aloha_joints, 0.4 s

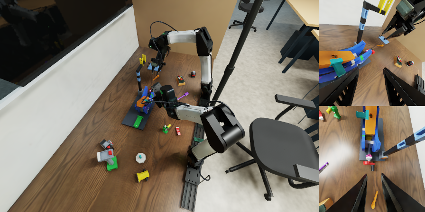R joints -11 107 92 -69 -37 -103, 383 -222 168, 18 57 -80, 98 0 22, 30. L joints -41 80 37 17 12 -20, 293 -42 169, 55 -72 -42, -62 -69 38, 52. Camera 117 508 782, 19 -59 -79, -95 -31 0
[-0.709, 1.389, 0.653, 0.299, 0.201, -0.344, 0.55, -0.200, 1.875, 1.607, -1.211, -0.645, -1.806, 0.32]

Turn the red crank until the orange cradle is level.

[-0.710, 1.389, 0.653, 0.299, 0.201, -0.344, 0.55, -0.239, 2.094, 1.648, -1.214, -0.671, -1.871, 0.31]
